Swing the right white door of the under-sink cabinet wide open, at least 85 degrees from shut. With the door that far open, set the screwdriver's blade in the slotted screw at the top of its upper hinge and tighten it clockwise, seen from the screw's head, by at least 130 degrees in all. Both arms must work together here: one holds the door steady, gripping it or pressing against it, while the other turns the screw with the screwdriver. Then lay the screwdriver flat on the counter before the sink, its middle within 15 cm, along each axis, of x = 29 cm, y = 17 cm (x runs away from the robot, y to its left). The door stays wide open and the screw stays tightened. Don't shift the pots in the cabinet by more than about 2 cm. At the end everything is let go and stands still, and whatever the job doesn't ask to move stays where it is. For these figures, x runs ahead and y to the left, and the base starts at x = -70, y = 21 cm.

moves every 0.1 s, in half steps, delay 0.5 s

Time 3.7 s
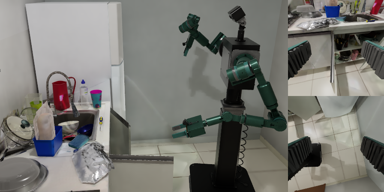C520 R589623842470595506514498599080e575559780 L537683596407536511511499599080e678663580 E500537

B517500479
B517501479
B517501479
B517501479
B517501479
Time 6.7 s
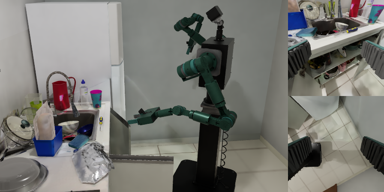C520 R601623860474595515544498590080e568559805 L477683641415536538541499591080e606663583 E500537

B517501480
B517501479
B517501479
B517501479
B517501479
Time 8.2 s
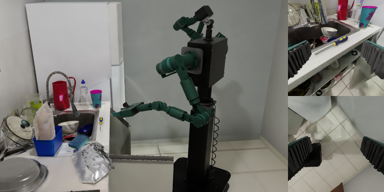C520 R608623867476595519556498583080e568559818 L454683669421536550554499584080e573663593 E500537

B517502480
B517502480
B517502479
B517501479
B517501479
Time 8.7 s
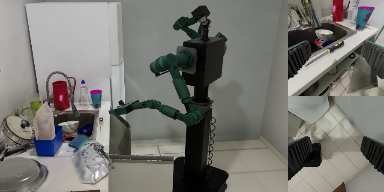C520 R611623869477595520561498580080e569559822 L447683679424536554558499582080e562663597 E500537

B517501479
B517501479
B518501479
B513501485
B509501491
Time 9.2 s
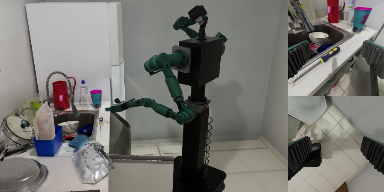C520 R614623871478595521565498576080e569559826 L440683690427536558562499578080e550663602 E500537

hold
hold
hold
hold
hold
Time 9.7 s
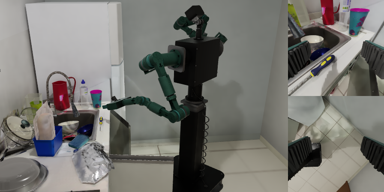C520 R617623872479595522568498573080e570559829 L435683699430536561565499576080e542663606 E500537

E629594
E629594
E584549
E524510
hold
hold
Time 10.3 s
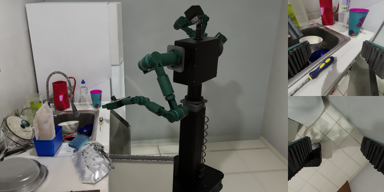C520 R617623872479595522568498573080e570559830 L434683699430536561566499576080e541663606 E505541

L508508506498502494492
L515518508497504488492
L532540516493510477473
Re496528524 L548554524489514468475
Re496534530 L560568527486518458460e397506465
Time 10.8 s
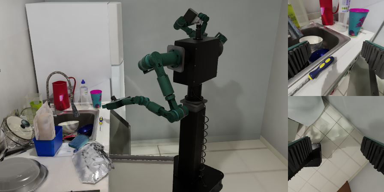C520 R617623872479595522568498573080e570560830 L435684699430537561566499575078e538663605 E526556

L565578531485520454465e376510475
L553582527479520464462
L543582521478518475474
Re498526523 L530582517476518488479
Re498526523 L520582511474518497490
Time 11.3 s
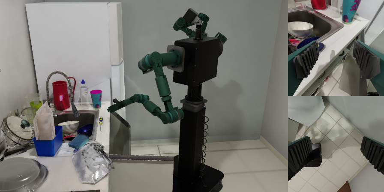C520 R617623872479595522568498573080e570562832 L445696704448557564571487569044e527664602 E526556

R509496510502502501500 L517570510478514502500
R516490518505504505500 L520558511480512504500
R534480538509508510488 L530538517487510504500
R549472555514512513488 L537520521492506502500
R568470566517516516487e575448589 L550508530499496496500
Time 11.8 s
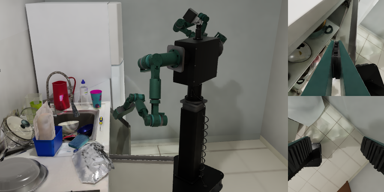C520 R617623872480595522568498573080e571563836 L456718709472578556579486560000e507668603 E526556

R583468572518518518491e596442598 L561500539504490493500
R596482567517520516495 L575500552508480485500
R604494558515520515500 L580500556511474478500
R610510550513522515500 L584498570512470476500
R612522543510520514500 L584500578511466474500
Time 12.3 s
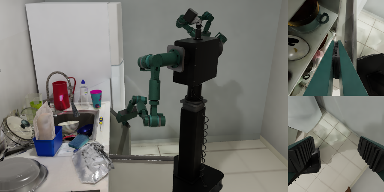C520 R627617884472590533574498567066e582554848 L464727713473583549582494557000e509672612 E526556

R610542529505520511500 L580498584513468473500
R607556520503518510500 L574498587511470474500e536502569
R597574506498516509500 L568498593511470474500e518504572
R591586497496516509500 L559498598512472478500
R574598490494512508500 L551498600511472478500
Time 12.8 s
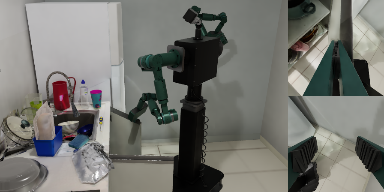C520 R654617900468580550585501553062e612542869 L485727730476583550562473574000e528675628 E526556

R562604483493508504500 L546498603512474476500e491502577
R545612475491506505500 L537494610514476477500e456512573
R533612470489502505500 L527494611513476480500
R517614464487498504500 L519496611511478480500
R505616459487496504500 L513496613511480480500e438500584
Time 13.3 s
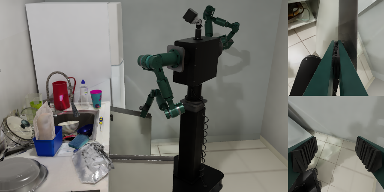C520 R679640902468578554591510539062e646550885 L503727757482582554526451583000e537675651 E526556

R492612457488494503500 L505498607511482480500e438494582
R481614453488492503500 L498494602510484483500
R469606455488490503500 L495494585508486485500
R462604453488488503500 L493494573507488488500
R450598450489484505500 L491498557506490490500e459484547
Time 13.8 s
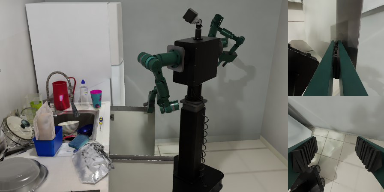C520 R683671894464581546591519538062e663571893 L510727787486579559497440580000e529675672 E526556

R442594448491482505500 L492496544505494495500
R436586450493482504500 L495498526503496497500
R431582447493480504500 L497498518
R427572448493478504500 L493488498499496496500e463502502
R419568448495478505500 L491478482497492497500e457506494
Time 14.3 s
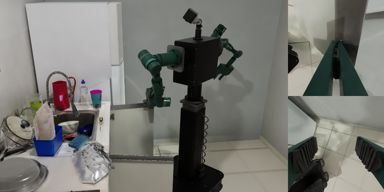C520 R672697885456583534585527545062e667589896 L509727806489577563481436574000e519672686 E526556

R413562450498476507500 L475462457495486495500
R411558448498476507500 L470442440493480491500
R408550447500474506500 L458440418490472488514
R406544446500472506500 L446440405487468485506e471512477
R400536447502472508500 L434454398485464483505e459510479
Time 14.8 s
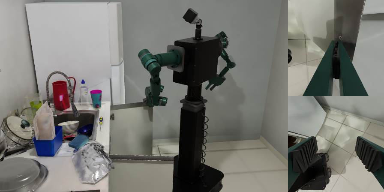C520 R647719872445582519572534560062e668603896 L506723806487577562474437573000e513671689 E526556

R398532448504472507500 L424466395485462485500
R400526447505472509500e449546496 L422474393487462483509
R400522447507472509500e438544495 L419480392487462483506e463508479
R392512450509470510500 L417482391485460484510e456504483
R396508449509472510500 L419482390485462484508
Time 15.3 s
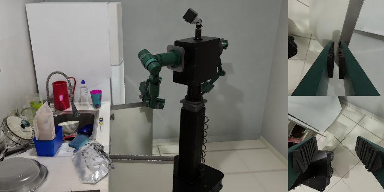C520 R622730861437578506554538575062e664613895 L495709786482584551449448569007e508674684 E526556

R400502447511472509500 L419480392485462483510
R399498445512470511500 L420482394485460484507
R400492447514470513500e426522488 L420480394487460483510
R400488447516472512500e419516486 L419480392487462483507
R399482446516472512500 L418482396487462485508
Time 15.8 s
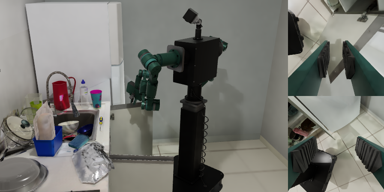C520 R591733850430572494529535589062e651621894 L473704756482593532420467550023e499675680 E526556

R408480447516474512500 L423486404488466487506
R417480451515476510500 L423496414488470489505
R424478451515478510500 L423504420490474488500
R431478453515478510500 L425510428493478490500
R437478455515480510500 L428514435494482493500e460490482
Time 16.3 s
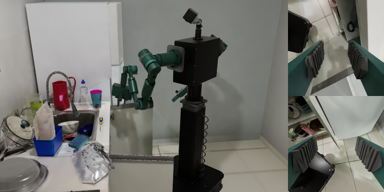C520 R560729838425565484500523597062e635625891 L452699727489599513403486520040e488674678 E526556

R447482461513484509500 L437514445494484493500e467490486
R457488465510486507500 L445512451494484493500
R474496474507490504500e463496486 L464506467497490497500
R486502481507492502500e471496487 L478504479498494499500
R501508487504496501500 L489502491
